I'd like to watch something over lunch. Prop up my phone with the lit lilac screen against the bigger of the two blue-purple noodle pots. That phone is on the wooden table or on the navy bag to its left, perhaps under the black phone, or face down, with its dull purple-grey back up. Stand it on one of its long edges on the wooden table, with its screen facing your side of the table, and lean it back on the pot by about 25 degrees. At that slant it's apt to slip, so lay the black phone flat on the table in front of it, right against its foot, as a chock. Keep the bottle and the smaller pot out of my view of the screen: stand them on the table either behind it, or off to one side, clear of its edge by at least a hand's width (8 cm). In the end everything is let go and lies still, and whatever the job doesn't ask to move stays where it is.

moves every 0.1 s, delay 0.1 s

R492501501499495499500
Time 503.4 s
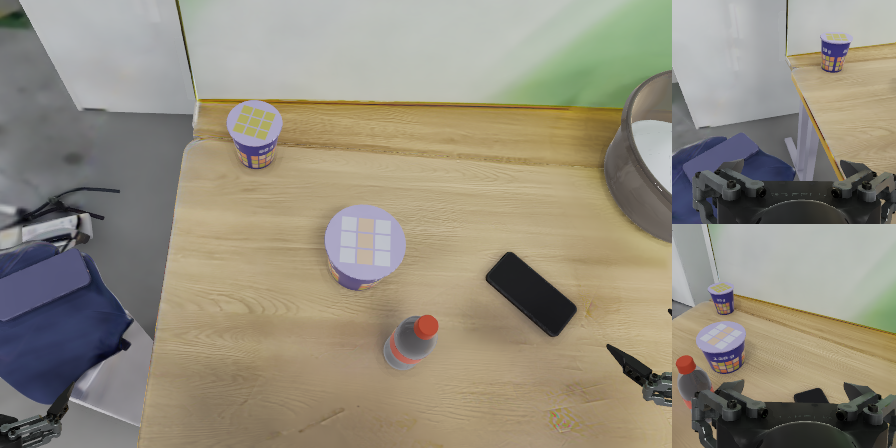C564 R611655292464558573590502543103e614625151 L420691286520557580597500476104e439658141

R485502501498491498500
R474505502497484496488e522470513
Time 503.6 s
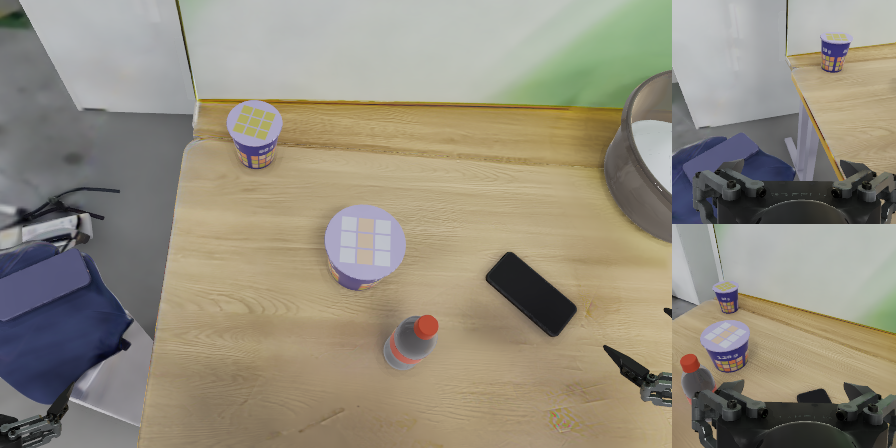C564 R608655292461559571588502547103e616623152 L420691286520557580597500476103e439658141

R467506502497479495488e529464520
R461509502495476494482
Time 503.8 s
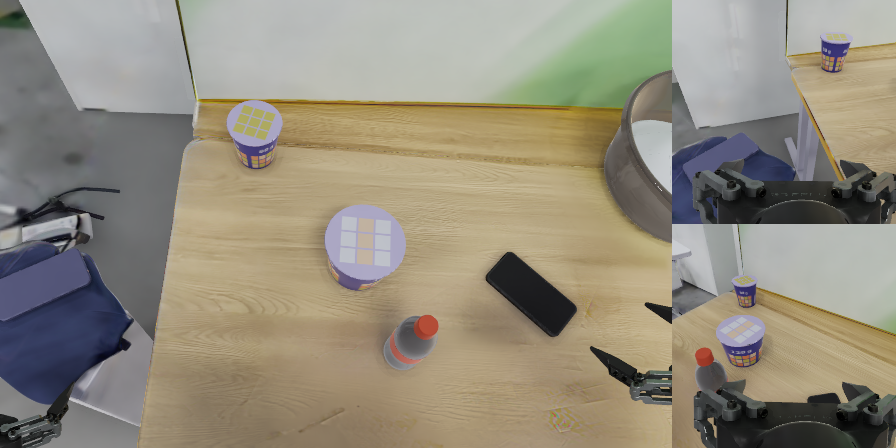C564 R603656292455561565582500557098e620618156 L420691286520557580597500476103e439658141

R461508503495476494488
R459507504496475494484
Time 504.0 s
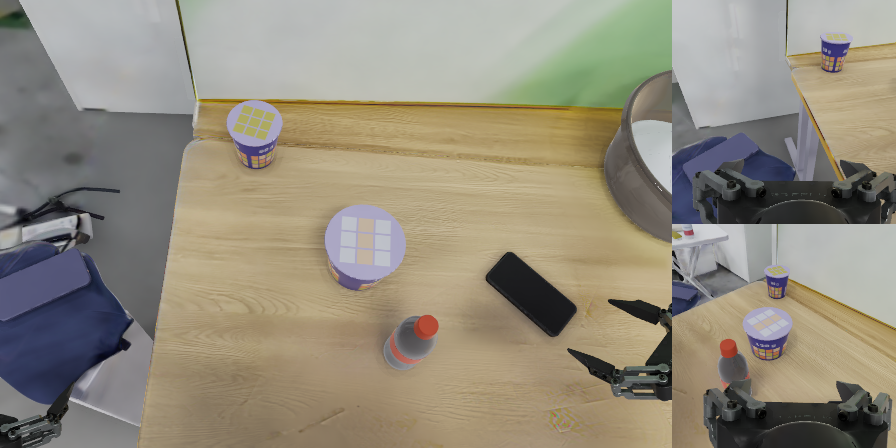C564 R594658292447565554571499571088e626613162 L420691286520557580597500476103e439658141

R459507503496474494489
R458509503496474494484e529482554
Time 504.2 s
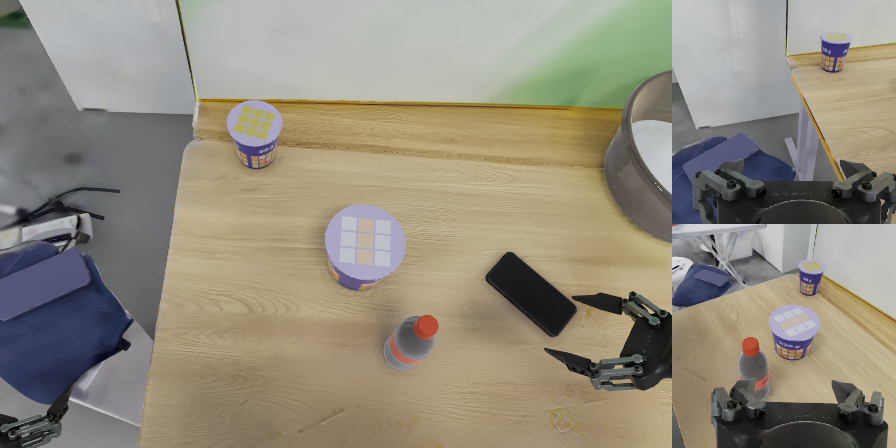C564 R586659293441569542557498582079e633610171 L420691286520557580597500476103e439658141

R457511505496475494489e526483560
R459518505496480495488
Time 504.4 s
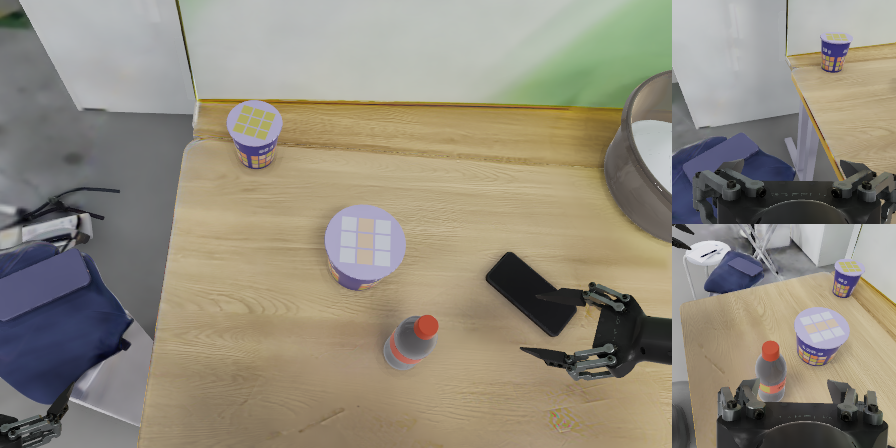C564 R577661293438573529540498591070e638607183 L420691286520557580597500476103e439658141

R461523506497485496493
R472523504498492498500
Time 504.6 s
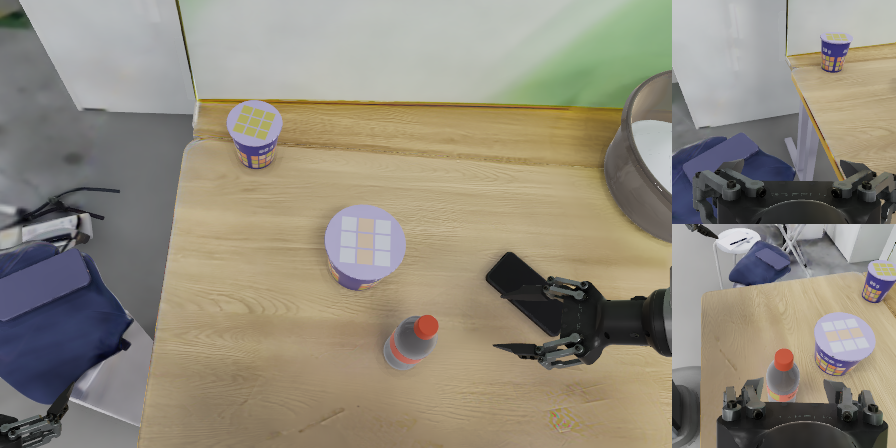C564 R569665295437575519528499596063e641604194 L420691286520557580597500476103e439658141

R481519502499497500500
R492510500
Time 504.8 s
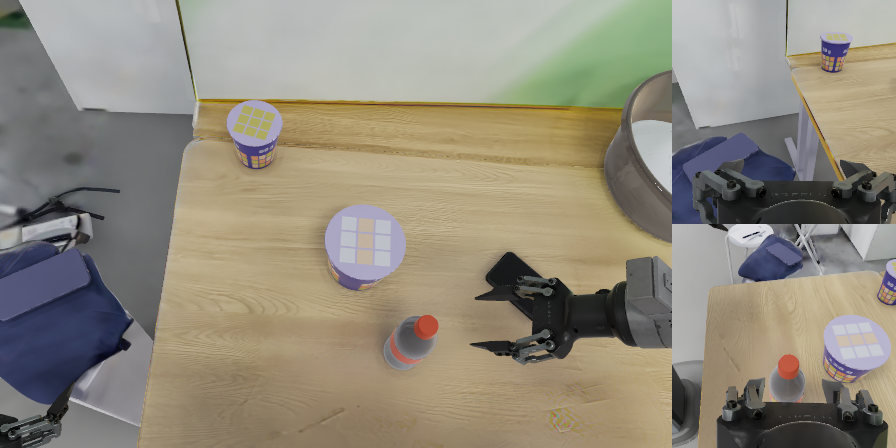C564 R564669295437576516524500597061e642603200 L420691286520557580597500476103e439658141

R496503498
hold
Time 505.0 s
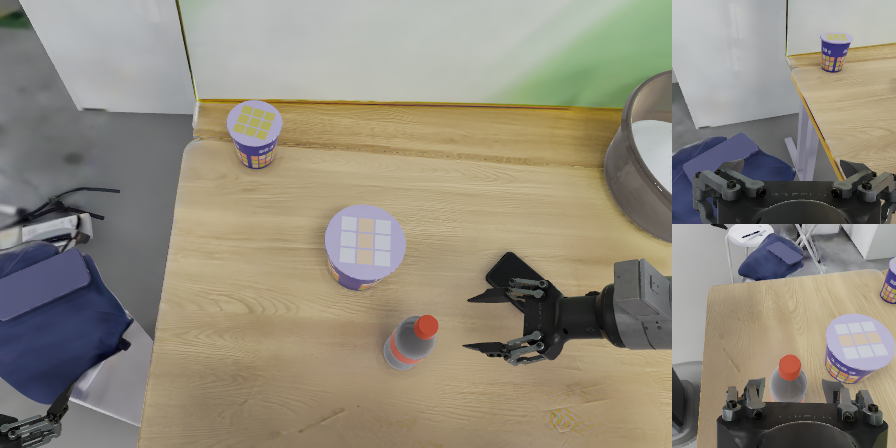C564 R563671295437576515524500597061e643603200 L420691286520557580597500476103e439658141

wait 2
R491510502500500500494
R482521504500500500494
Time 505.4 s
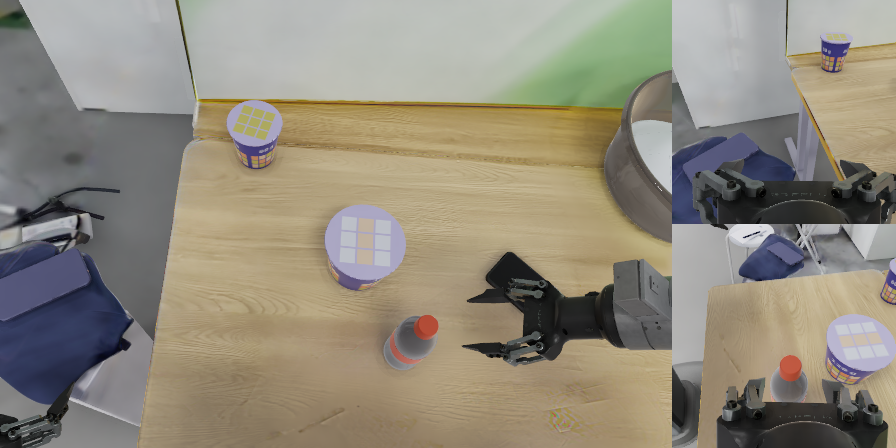C564 R562671296437576516524500597060e643603201 L420691286520557580597500476103e439658141

R476528502499499500489
R476528502499499500492
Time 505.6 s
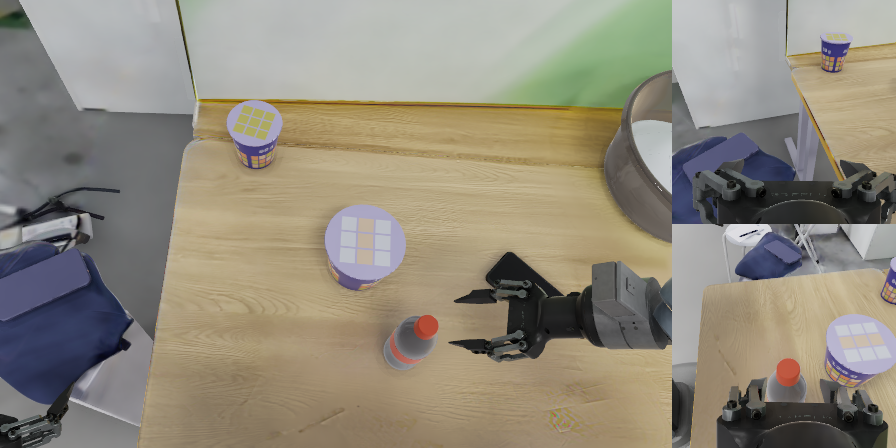C564 R558676297437576516524499597055e643603205 L420691286520557580597500476103e439658141

R482522501499499500494
R487516500
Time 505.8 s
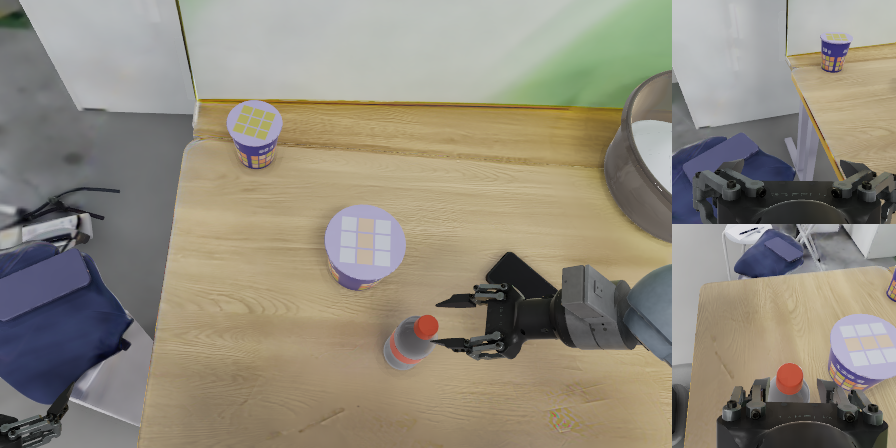C564 R554681297437576515524500597050e643602209 L420691286520557580597500476103e439658141

R494508500500500500469
R498503499500500500470
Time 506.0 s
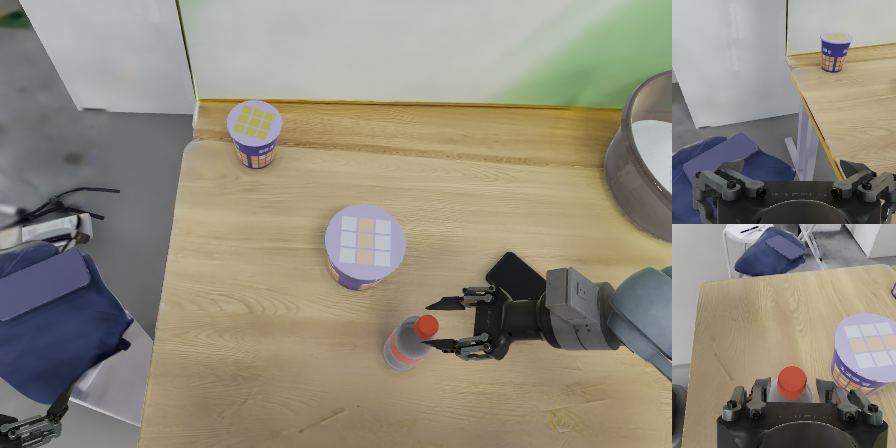C564 R552684298437576515523500597045e644602211 L420691286520557580597500476103e439658141

R500501500500500500478
R500501500500500500488
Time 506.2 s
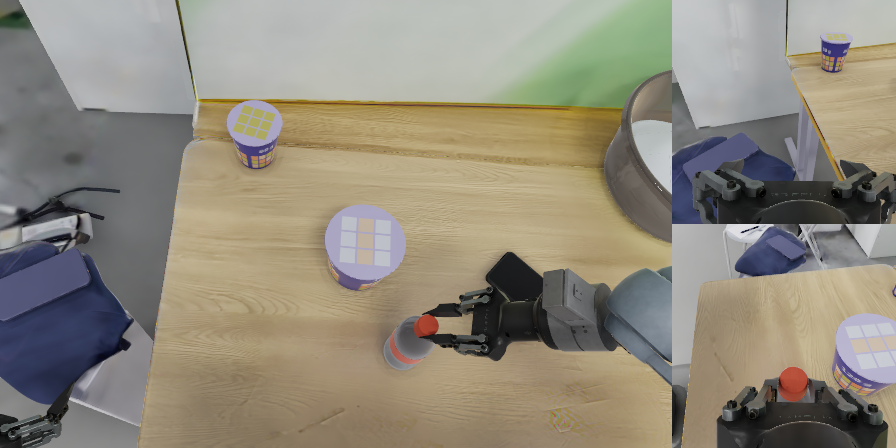C564 R551684297437576515523500597032e644602212 L420691286520557580597500476103e439658141

R500501500500500500488
R500500500500500500488
R500491500
R500482500
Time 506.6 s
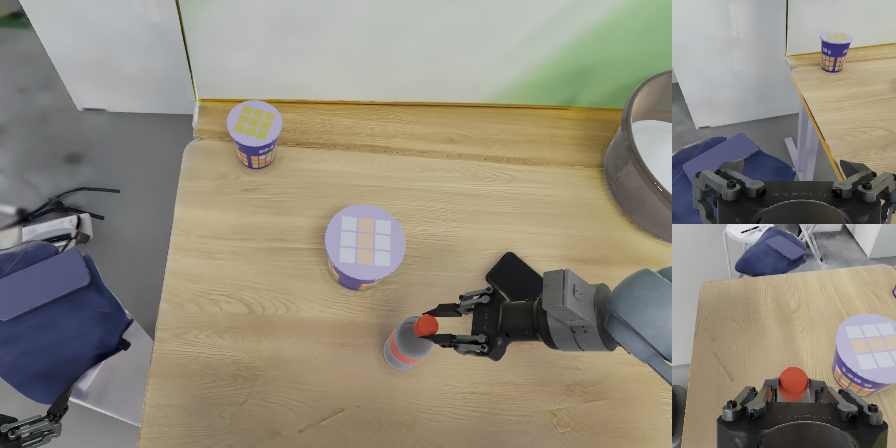C564 R551684297437577515523500597032e644602211 L420691286520557580597500476103e439658141

R499475501
R499475502
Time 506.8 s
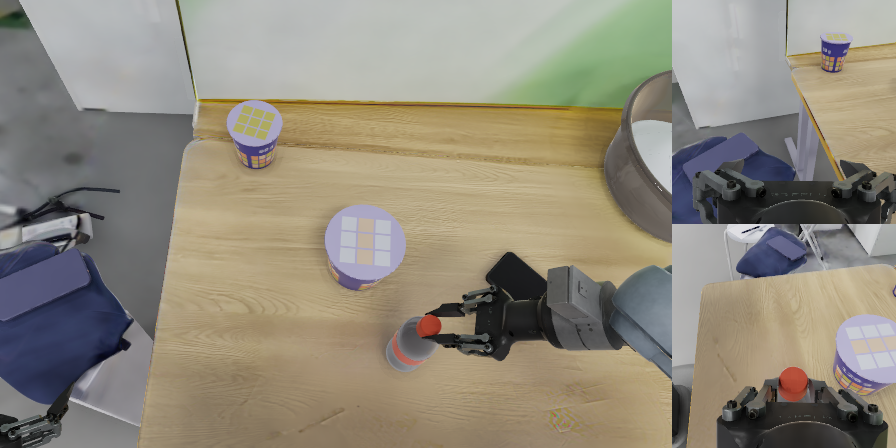C564 R551681297438577515524501597032e643602211 L420691286520557580597500476103e439658141

R499484502
R499493502
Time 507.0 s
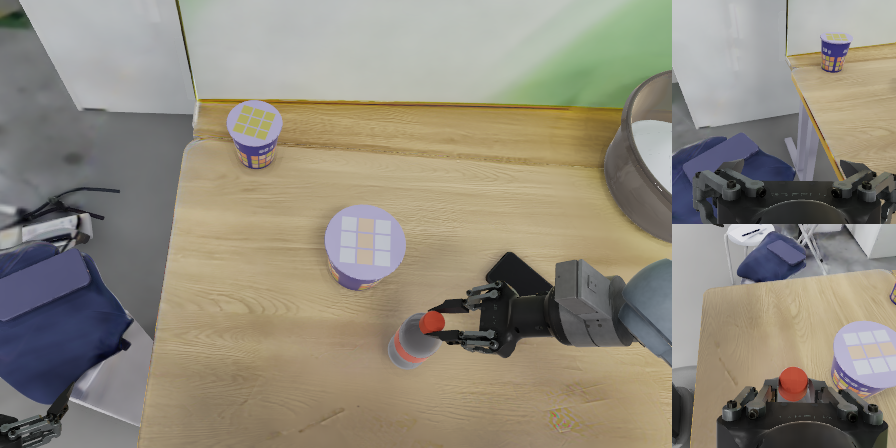C564 R551677297438577515524501597032e643602210 L420691286520557580597500476103e439658141

R499497501
R499497501
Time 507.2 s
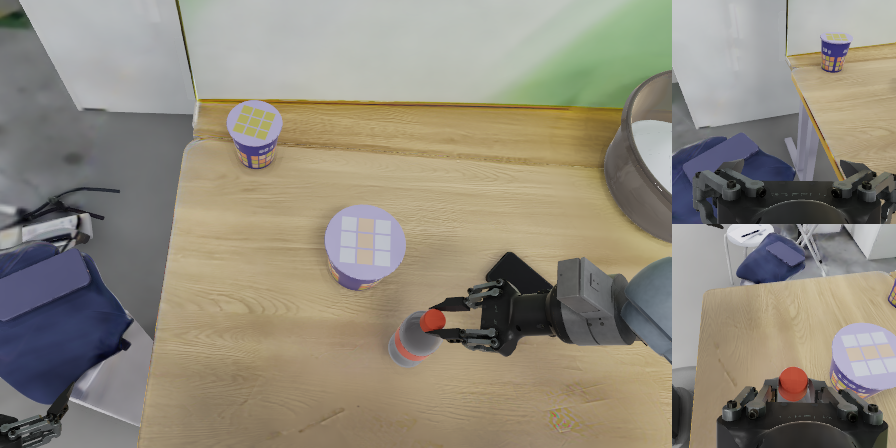C564 R551676297437577515524500597032e643602209 L420691286520557580597500476103e439658141

R499497500
R499497500
R499498501
hold
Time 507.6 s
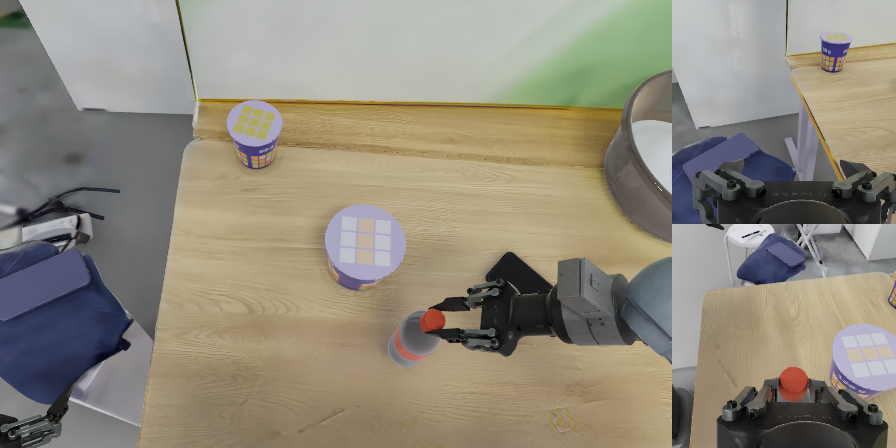C564 R551676297437576515523500597032e643602209 L420691286520557580597500476103e439658141

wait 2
R511499497500503500490
R523500493500506500490
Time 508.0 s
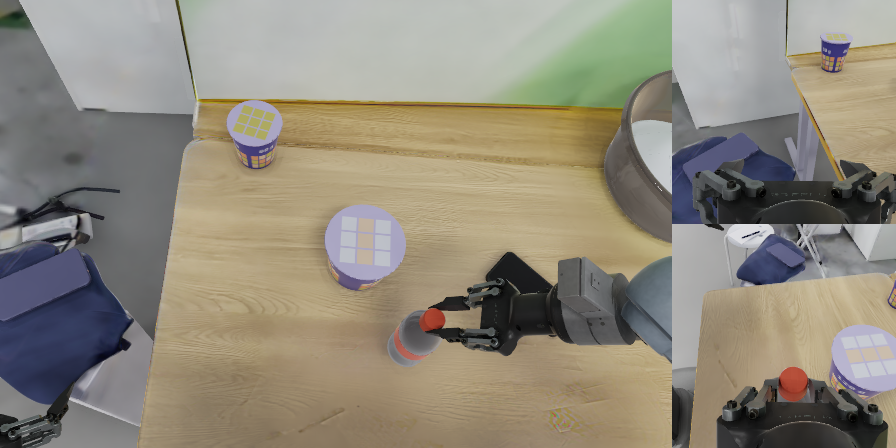C564 R552675297437576515524500597032e643602208 L420691286520557580597500476103e439658141

R541500487500510500490
R551500483500512500490
